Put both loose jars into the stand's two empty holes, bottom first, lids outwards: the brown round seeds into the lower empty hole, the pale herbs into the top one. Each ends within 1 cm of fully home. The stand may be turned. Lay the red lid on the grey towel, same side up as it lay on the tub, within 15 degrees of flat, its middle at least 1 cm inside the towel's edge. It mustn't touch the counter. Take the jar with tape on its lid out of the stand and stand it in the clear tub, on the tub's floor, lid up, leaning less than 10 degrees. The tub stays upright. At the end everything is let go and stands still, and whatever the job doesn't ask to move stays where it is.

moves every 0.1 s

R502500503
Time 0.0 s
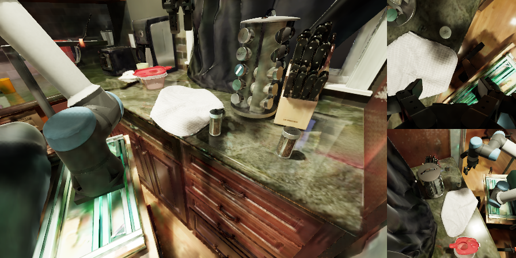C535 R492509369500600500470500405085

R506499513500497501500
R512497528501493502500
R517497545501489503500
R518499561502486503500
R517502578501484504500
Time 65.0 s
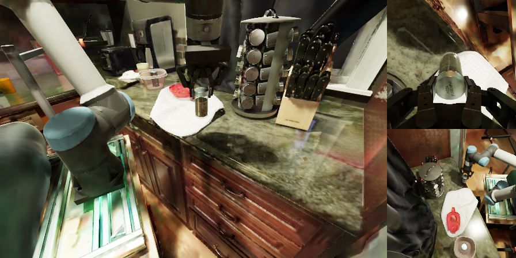C535 R503549362497597526400500491040

R500498499
R500498499
hold
R501499500498499499490
R503500501495495499490
R506500503490488497490
R511500506485482495490
R517498510480477493490
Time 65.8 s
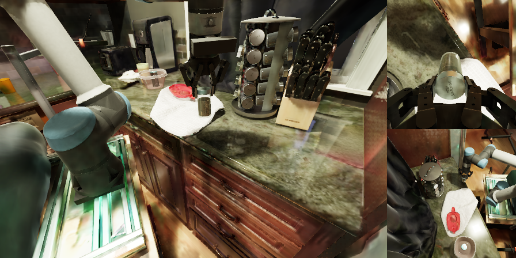C535 R506549363499599512403502475040

R523495516476474490490
R528489524474471488490
R531482535472470484490
R532475547472469482490
R529468560473470478490
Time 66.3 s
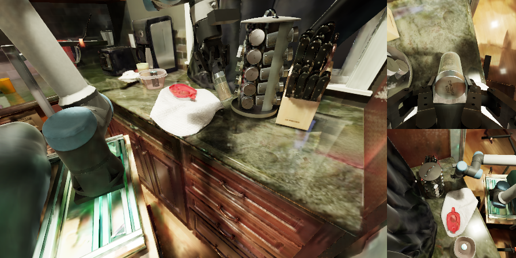C535 R519541378526593474426502433040

R523462571476471477490
R513457579478474475490
R501454583481476475490
R489454582484479475490
R479456577488482477490
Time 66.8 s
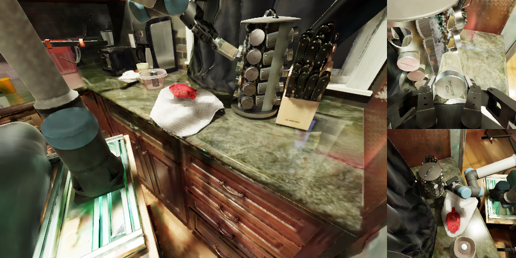C535 R521521413570564467458500409040

R473461567491486480490
R472468555494489483490
R475476541496492487490
R484486526498495492490
R493494512499498497490
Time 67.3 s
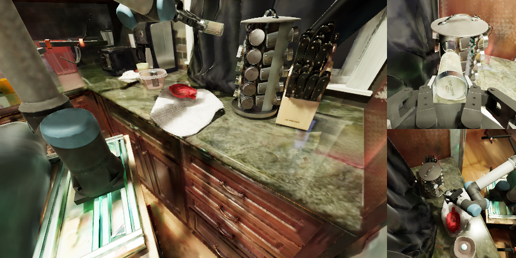C535 R510509433586545474471500404040

R499499503
hold
hold
hold
R511503498
R536509492500501501490
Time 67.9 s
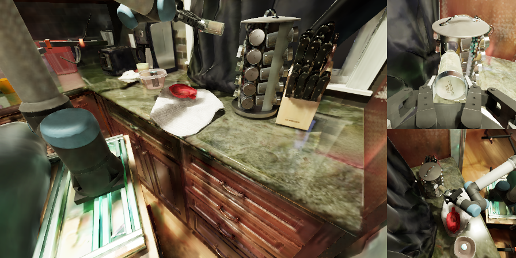C535 R513509433586544474471500404040

R559514484
R556513483500502501490
R530507490
R508503497
hold
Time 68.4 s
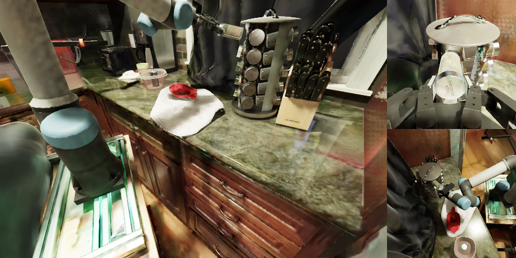C535 R528513428585545473469500405040

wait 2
R501501500
R502502499
R503502499
R503501499
R503501499500499500490
R502501499
R503501499
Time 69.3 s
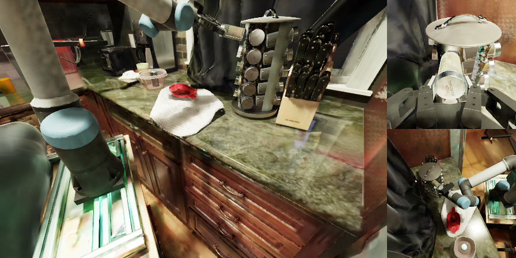C535 R529513428585545473470500405040

R502501499
R503501499
R503501500
R503501500
R503500500
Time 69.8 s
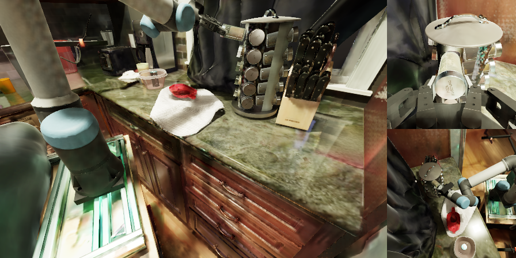C535 R530514427585545473470500405040

R503500499
R503500499
R503500499
R503501499
R503501500
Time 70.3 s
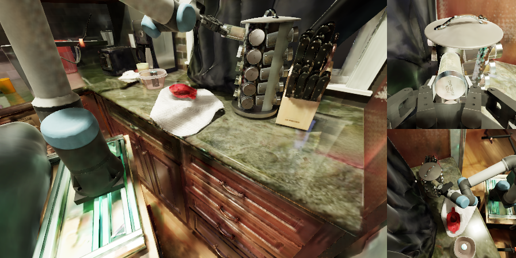C535 R532514427585545473470500405040

R503501500
hold
hold
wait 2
R506500498
R511501497
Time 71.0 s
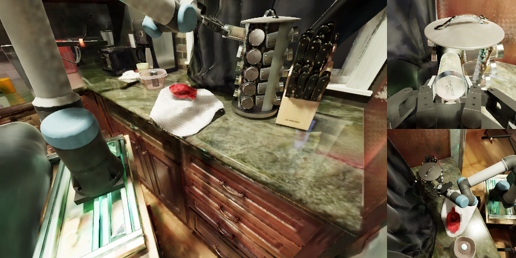C535 R533514427585545473470500405040

R514501496
R513502497
R512502497
R511502497
R509501497
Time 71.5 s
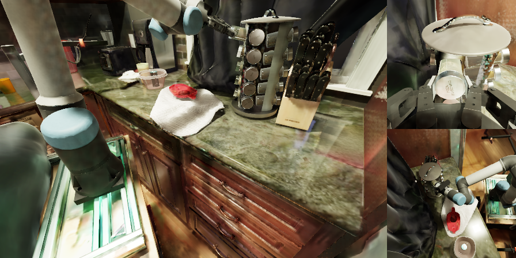C535 R539515425585545473470500405040

R508501497
R508501498
R508501498
R507501498
R506501498
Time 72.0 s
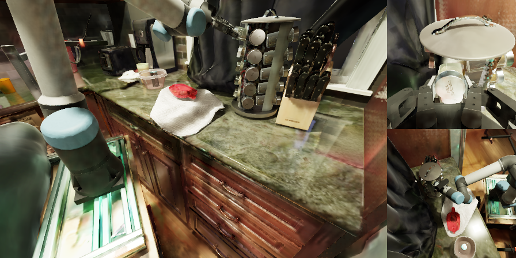C535 R542516424585545473470500405040

R505501499
R504501499
R504501499
R504501498
R504501499
